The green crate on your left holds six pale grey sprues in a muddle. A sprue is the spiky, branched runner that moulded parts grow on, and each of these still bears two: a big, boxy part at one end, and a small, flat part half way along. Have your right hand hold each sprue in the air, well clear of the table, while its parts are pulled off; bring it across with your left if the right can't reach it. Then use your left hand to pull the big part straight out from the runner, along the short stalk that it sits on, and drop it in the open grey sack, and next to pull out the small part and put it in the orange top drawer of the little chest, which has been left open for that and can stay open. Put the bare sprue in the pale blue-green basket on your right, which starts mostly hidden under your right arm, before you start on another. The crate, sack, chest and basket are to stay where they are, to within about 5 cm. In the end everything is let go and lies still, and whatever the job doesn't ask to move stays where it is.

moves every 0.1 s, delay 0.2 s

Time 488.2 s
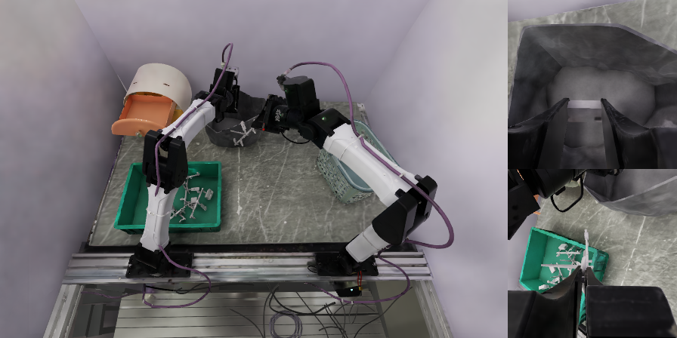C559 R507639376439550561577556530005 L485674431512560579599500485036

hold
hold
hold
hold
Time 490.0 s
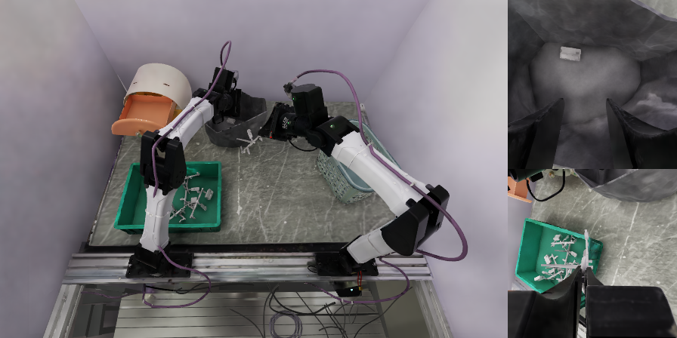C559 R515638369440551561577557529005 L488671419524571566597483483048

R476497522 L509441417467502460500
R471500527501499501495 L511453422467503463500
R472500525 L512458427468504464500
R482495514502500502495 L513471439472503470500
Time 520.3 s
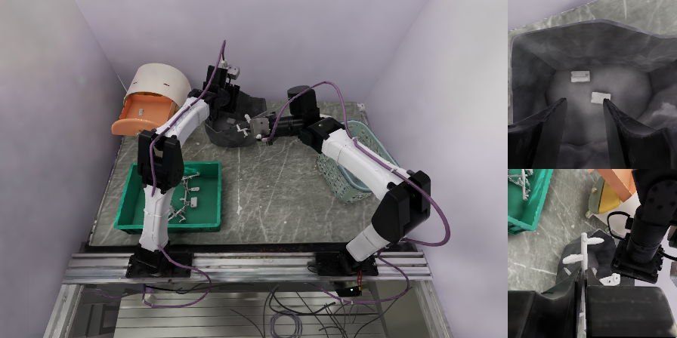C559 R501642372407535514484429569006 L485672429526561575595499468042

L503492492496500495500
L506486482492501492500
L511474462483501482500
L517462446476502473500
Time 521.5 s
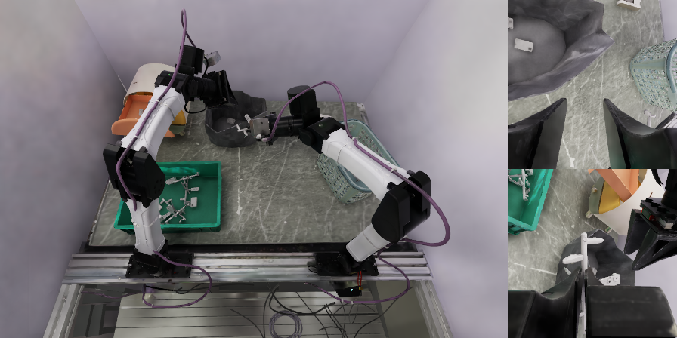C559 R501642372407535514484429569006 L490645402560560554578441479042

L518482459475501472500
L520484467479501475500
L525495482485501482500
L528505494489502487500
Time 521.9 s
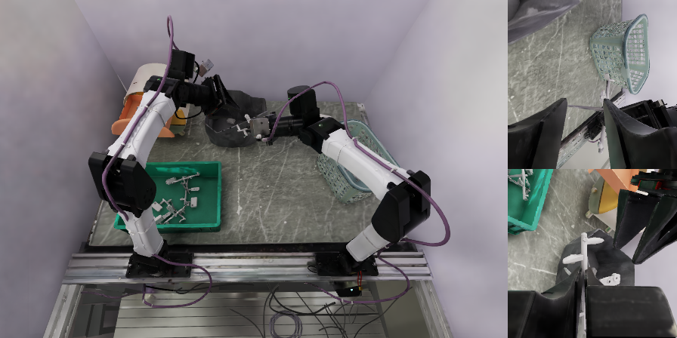C559 R501642372407535514484429569006 L493638388575552541558419497042

L530512502492502492500
L532516503493504495500
L527518504494504497500
L521524506493503498500
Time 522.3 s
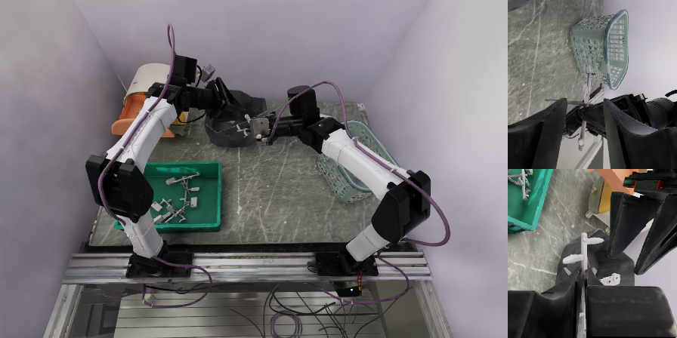C559 R501642372408535514484429569006 L498637386579548539551414501042

L514523507493502499500
L510521506493502499500
L508520505493502500500
L508520504493502500500
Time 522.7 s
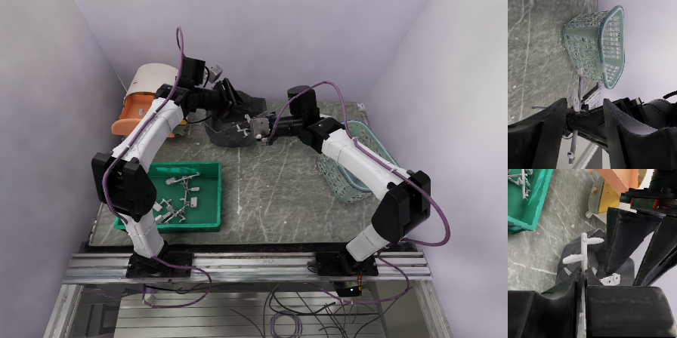C559 R501642372408535514484429569006 L503638386580546537550413501042

L508520504493502500500
L508518504494502500500
L507516503495502500500
L505508501497501499500
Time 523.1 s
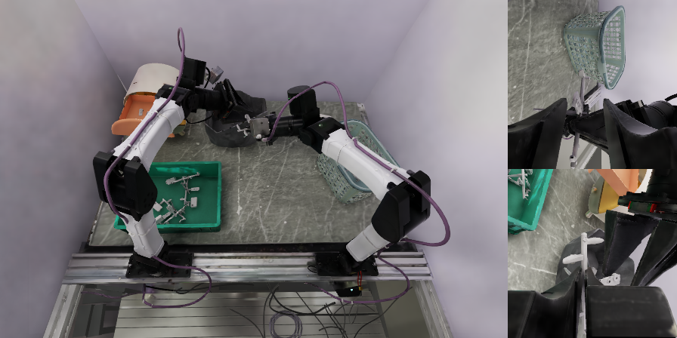C559 R501642372408535514484429569006 L503640387580547536550413502042

L503498499
L501493498
L501494498
L500494498
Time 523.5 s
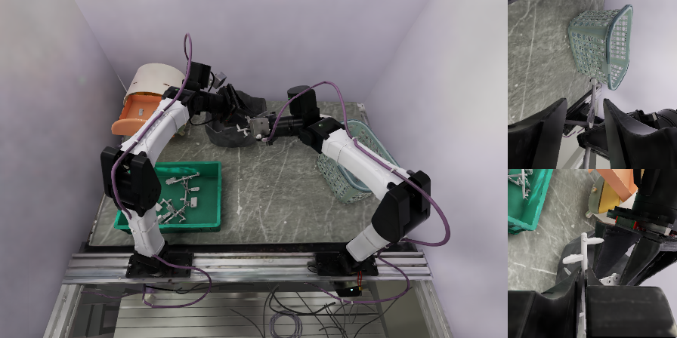C559 R501642372408535514484429569006 L504645388580549534550414506042

L500495499
L499496499
L499496499
L499497499
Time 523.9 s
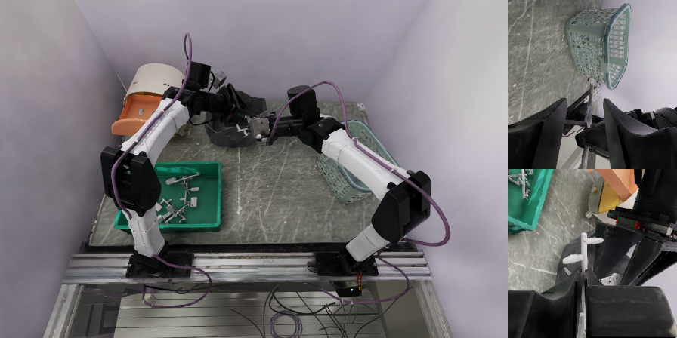C559 R501642372408535514484429569006 L505644388581549533550413506042

L499497499
L499497499
L499497499500500500460
L499497499500500500460
L499498499500500500472
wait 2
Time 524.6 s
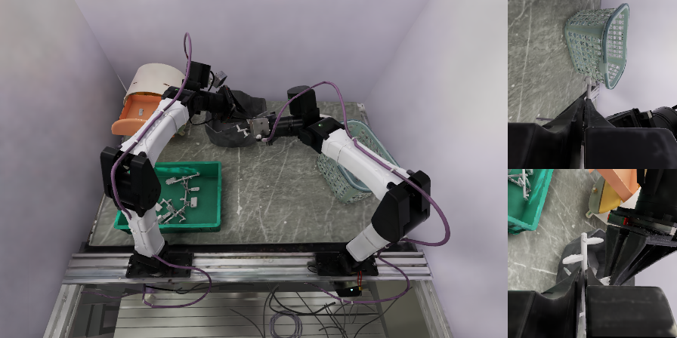C559 R501643372408535514483429569006 L505643388581548533549413505005

hold
L498495501
L497492503501501500497
L494489506
L493490510
R502505499497501498495 L491493515500502501497
R504510498495502497495 L489498520499502502497
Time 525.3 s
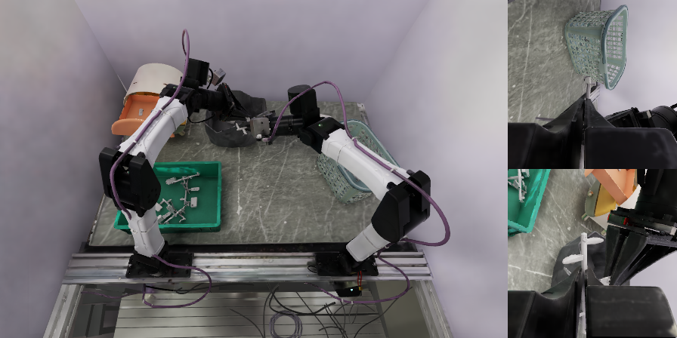C559 R499640373406532514484426565006 L504640388580548535550414504004

R513513498488508496495 L475502526503499506497
R521515499483513497495 L459506531507495511497
R543517497473524497495 L431511534512489520497
R567519498464535496495 L405515538516482529497
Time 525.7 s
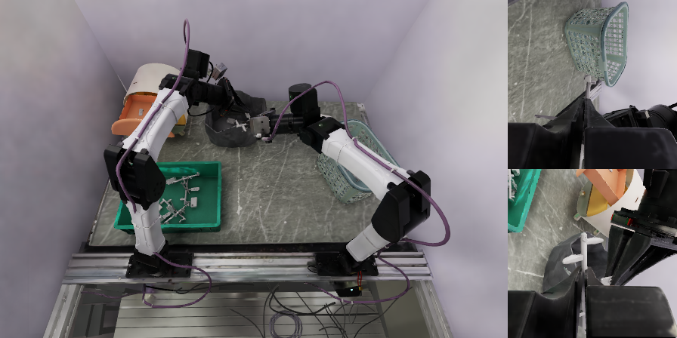C559 R499639374406531516486425565006 L504639390580551531553415502004

R584495500468543500495 L392521529515480537497
R590472499472547504495 L394517515514482541497
R592465498474548505495 L394509509513484544497
R593469498473549505495 L391505508512484546497
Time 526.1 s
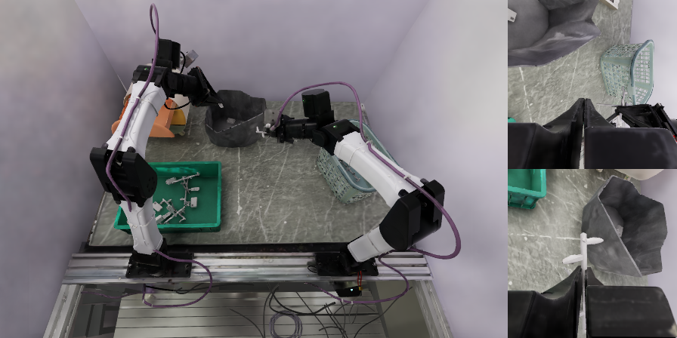C559 R523647375420548536513455588006 L474639401558561554572431501004

R590474502475546505495 L386506509508483547497
R587476504478544505495 L384509509504483548497
R586485504481539504495 L387509510500483547497
R584492506483535504495 L389509512498484546497
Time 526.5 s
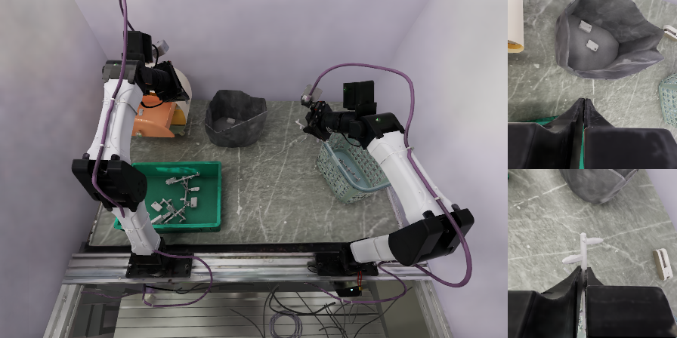C559 R554641376444561556557479579006 L445637403523569569593463506004

R584508510484532503495 L403520520497485539497
R585519513485530503495 L414537527495486532497
R575525518492525502495 L436556530493490522497
R566524525499520501495 L453566531494493515497
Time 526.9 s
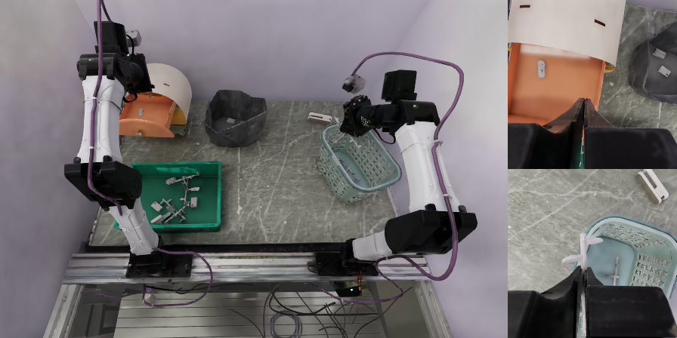C559 R583644377466573559584495554006 L419634406489567573598497517004

R543533527506512499495 L469570524493495509497
R528547528510507499495 L478567518494496506497
R512563523509502499495 L483553513495496504497
R506563522511500499495 L485542509496496504497
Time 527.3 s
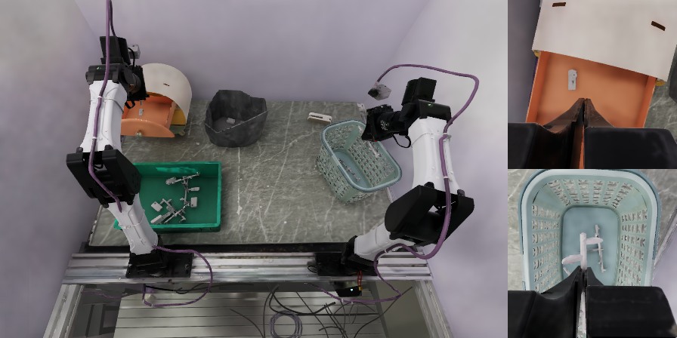C559 R600656378477578558593501537006 L411648410481570569598507520004

R503551523513499498495 L485529507497496504497
R503544523513499498495 L486524506497496504497
R503534523512499498495 L486522505497496503497
R502529521511499498495 L486521504497497503497
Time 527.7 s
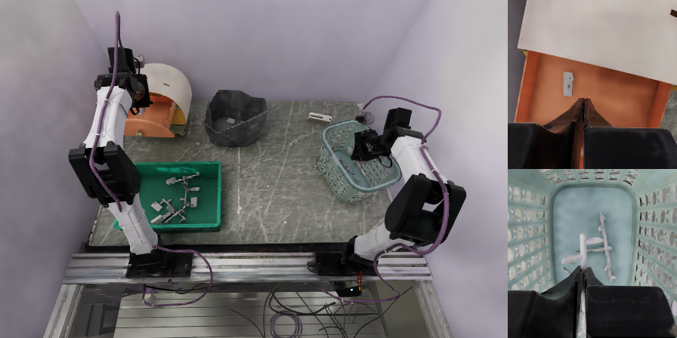C559 R601682375476581553593504535006 L410656411481571567598508520004

R502519519510499499495 L487521504496497503497
R501512517509499499495 L487522503496497503497
R501502518509499499495 L489521503496497503497
R501497518509499499495 L492517502497498502497
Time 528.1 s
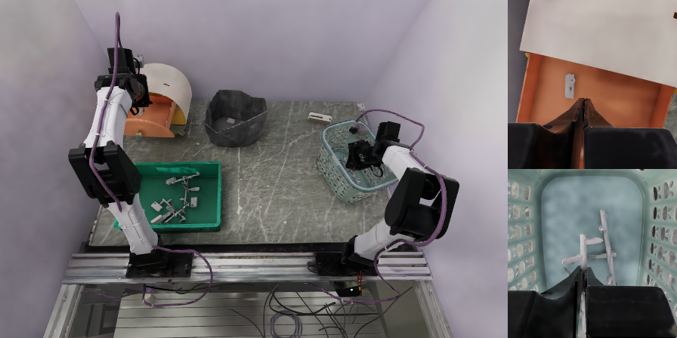C559 R601695375476582552594504535006 L409657412479571567597509521004

R500494517509499500495 L496510501
R500494516509499500495
R499494515508498500495 L500496501
R499494514508498500495 L501497500
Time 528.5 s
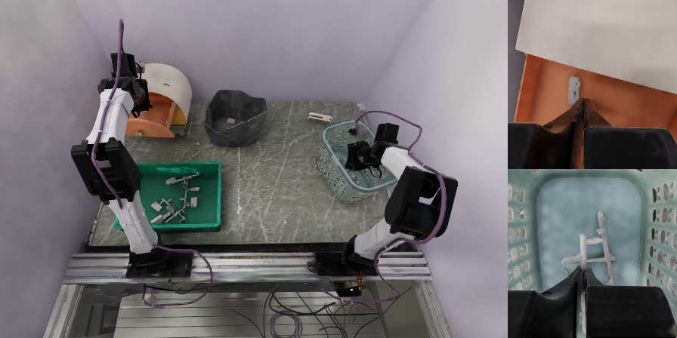C559 R601695376477581554594503535006 L407662412477573564597511522004

R499494514507498500495 L501497499
R498495511506498500495 L501497499
R498496508504499501495 L501497499
R498498504503499501495 L501498499
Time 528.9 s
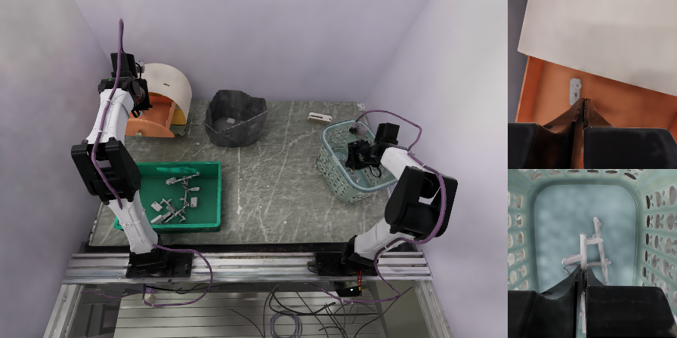C559 R602695378478579557594501535006 L407662412476573565597512523004

R499499502 L501498499
L501498499
L501498499
L501498499
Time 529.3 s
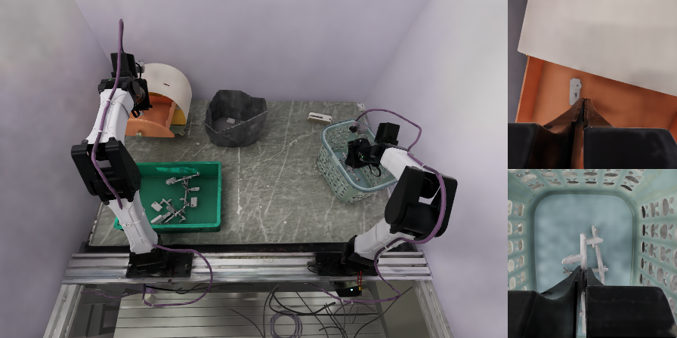C559 R601694379477577559593501536006 L407662412476573565597512523004

L501498499
R500500499499500500533 L501498499500500500540
R500500499499500500533 L501498499500500500540
R500500499499500500529 L501498499500500500535
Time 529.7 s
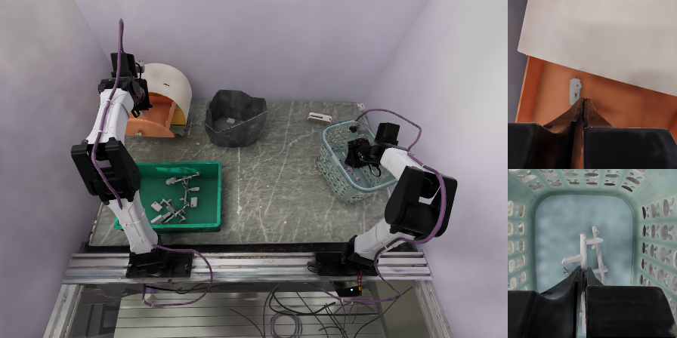C559 R601694379476577559593501536007 L407662412476573565597512523007

L501498499500500500506
L501498499
L501498499
L501498499
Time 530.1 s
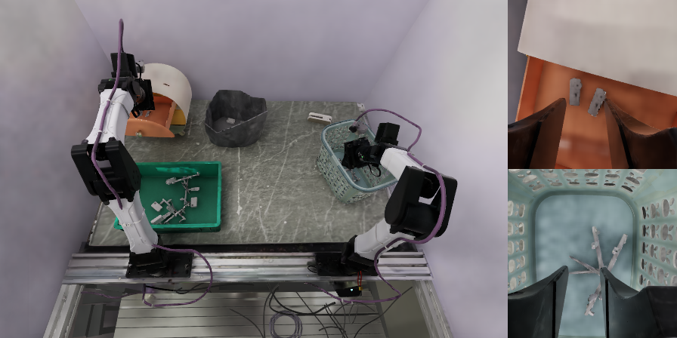C559 R601694379476577559593501536037 L407662412476573565597512523045

L501498499
R500486497498500500500 L503487492498500499500
R499474495496500501500 L504475485496500499500
R499452495497500501500 L509456481498505498500
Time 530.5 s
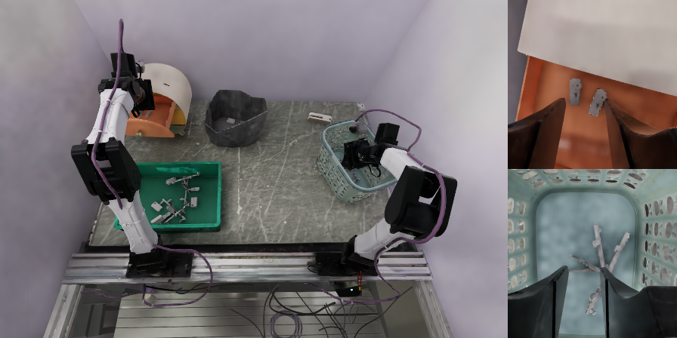C559 R601695379476578558593502536037 L407662412476573564597512523045

R499435496498500500500 L513441480501509498500
R496423495501499498500 L519439468504519495500
R493416493503498497500 L525439457506529493500
R480422491504494493500 L520444445511535493500
